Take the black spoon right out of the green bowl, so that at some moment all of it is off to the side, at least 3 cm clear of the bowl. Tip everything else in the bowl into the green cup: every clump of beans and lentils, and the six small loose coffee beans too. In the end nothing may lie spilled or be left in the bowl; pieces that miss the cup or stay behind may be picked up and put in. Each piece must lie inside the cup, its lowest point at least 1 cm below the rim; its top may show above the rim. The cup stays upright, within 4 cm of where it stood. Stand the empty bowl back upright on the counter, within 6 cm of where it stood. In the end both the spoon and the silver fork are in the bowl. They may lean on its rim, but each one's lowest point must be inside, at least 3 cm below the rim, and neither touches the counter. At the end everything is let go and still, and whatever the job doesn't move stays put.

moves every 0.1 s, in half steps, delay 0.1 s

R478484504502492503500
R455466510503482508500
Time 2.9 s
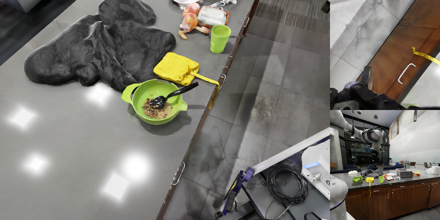C559 R616597383482597483405478479085e657540279

R421438518507470512500
R394416526508460517500
R378404532509454518500
R375400534508452519500
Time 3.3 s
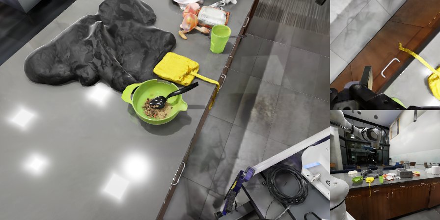C559 R606590384478596485410474466085e658539282

R375400534506450518500
R375398534503450518500
R382402533505450516500
R388408531504454515500
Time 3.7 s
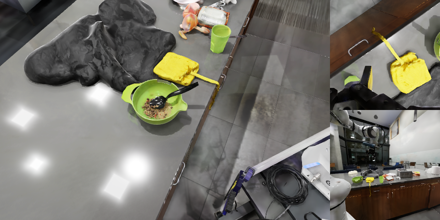C559 R588576388472595486423469445085e656536292

R408422528503460513500
R424436523502468509500
R452456517499478506500
R473470511498486504500
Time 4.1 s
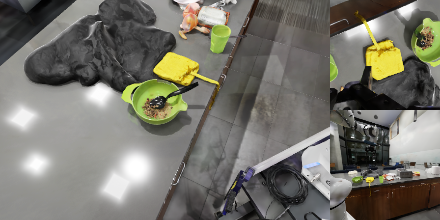C559 R575567391469594484436467431085e651534301

R486480505497490502500
R493484501497494502500
R496486498497494502500
R496488498
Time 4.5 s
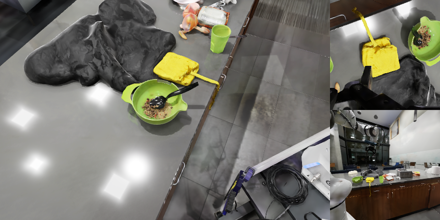C559 R573565392469593483438466429085e649533304

R497490500
R500494503
R501498504
hold
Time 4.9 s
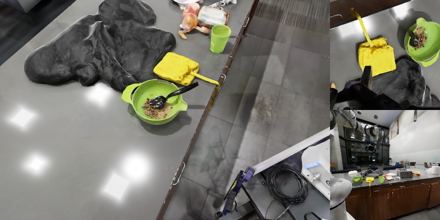C559 R572564392469593481440465428085e648533305

hold
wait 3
R483520491502494493500
R465542481504488489500
R448564475506482485494
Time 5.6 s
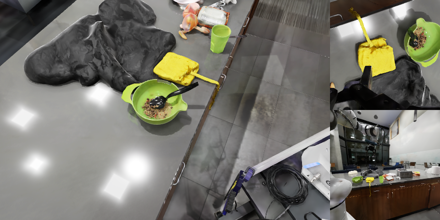C559 R571564392469593480441465427085e647533306

R440580475508478481494
R440588481511478479495
R457570493511484484500
R458568495513484485500
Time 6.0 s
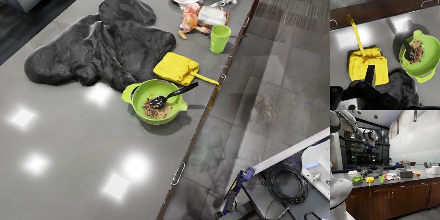C559 R563573387478595476447468422078e644533308

R458570495515482486500
R451576490515478483500
R461564492515482486500
R457566493515482486493
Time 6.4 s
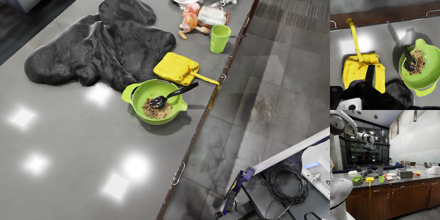C559 R556582384486596476453472416078e641533310

R454570493516480485493
R449576489517478482494
R459564493515482486500
R455566494515482486500
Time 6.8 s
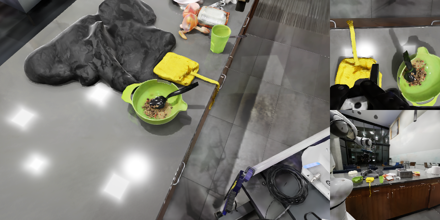C559 R549590381495597477459477411071e636533313

R454568496515480486500
R448574492516478485500
R455562494516482488500
R452562494516480488493
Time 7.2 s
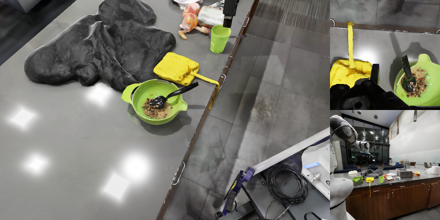C559 R542600378504598479467482408070e631534316

R449564494516480488493
R441568493516478485494
R449554496514482489500
R445558497514480489500
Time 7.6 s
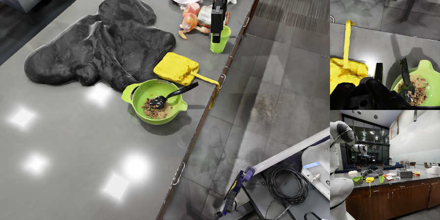C559 R536609374512598482475486404063e626535319

R442560497516480488500
R435566495516476485500
R444552496514482489500
R438556495514482489493
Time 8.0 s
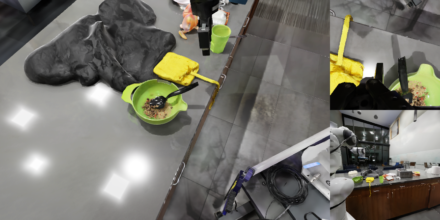C559 R529618371521597486484489402062e618538323

R436558496514480489493
R429564494516478488494
R439552494515482491500
R441550493514484492500
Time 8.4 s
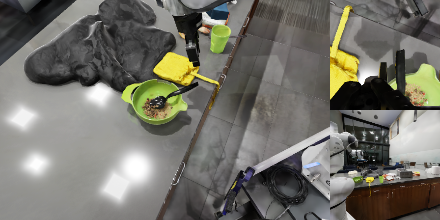C559 R522626369528595491494492401055e610542326

R446542496514486492500
R449538496514488492500
R452532497512488493500
R459526496512490493500
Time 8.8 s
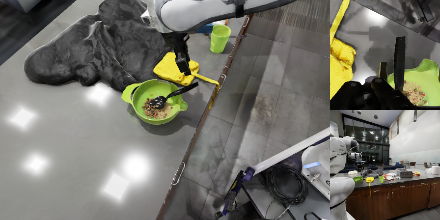C559 R516634367533594495501494400055e603546329

R468520497511492494500
R473514498511494494500
R479510499511494494500
R480508498511494494500
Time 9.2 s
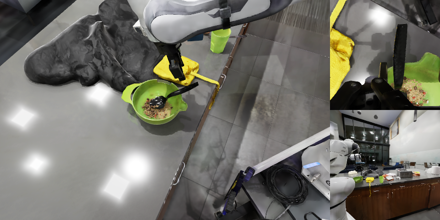C559 R512638366535594497505495400055e598549330

R480506498512494496500
R479508496510494497500
R483504498510496497500
R487500500510498497500
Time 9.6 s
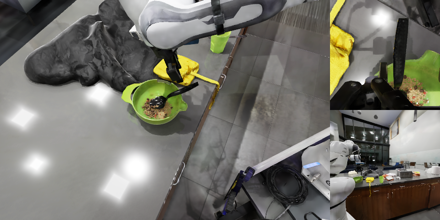C559 R510640366537593499508495400055e596551331

R490496500509498498500
R493494501509500498500
R493494501509500498500
R493494501510498500500
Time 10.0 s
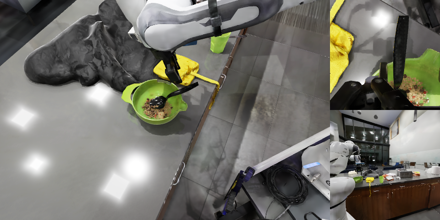C559 R509640366537593499508496400055e595552331

R494496499509500498500
R496498498
hold
hold
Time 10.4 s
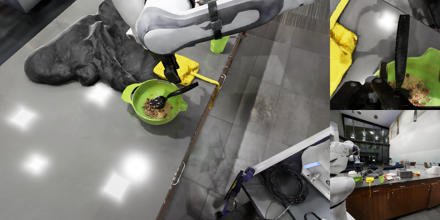C559 R509640366538593503508499400055e595552330

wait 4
R510518503
R520538502
R531564504
R538580506
